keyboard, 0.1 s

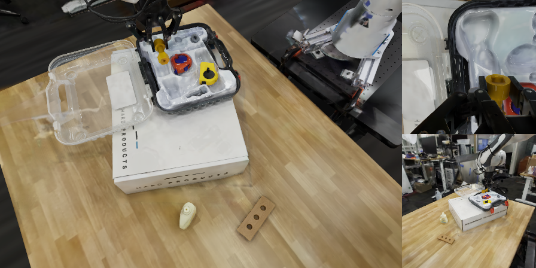R -112 456 498, 0 100 -2, 95 0 30, 28. Camera 650, 0 89 45, 100 0 0

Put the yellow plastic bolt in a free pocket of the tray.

> f1 x28
